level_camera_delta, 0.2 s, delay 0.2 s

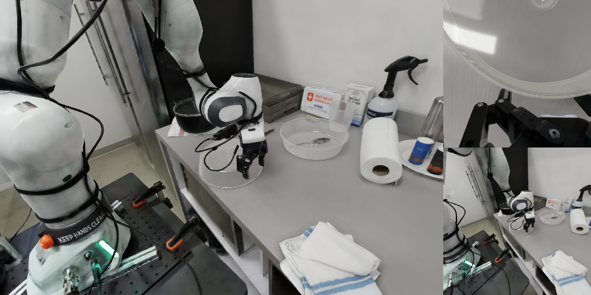R 56 514 598, 3 100 -5, 68 2 73, 84. Camera 540, -7 55 83, 99 12 0

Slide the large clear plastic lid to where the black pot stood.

R432494561501514498500
